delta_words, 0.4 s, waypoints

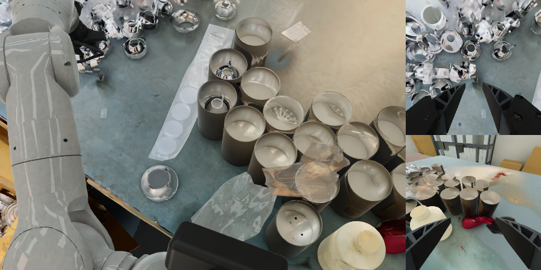R 487 743 89, 0 58 81, 100 -1 1, 89. L -314 876 672, 5 98 21, 100 -5 -3, 44. Camera 989, 0 90 44, 100 0 0

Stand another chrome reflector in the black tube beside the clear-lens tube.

L left 113 down 23 near 31 tipnear 1 ccw 9 tipleft 2 close 1
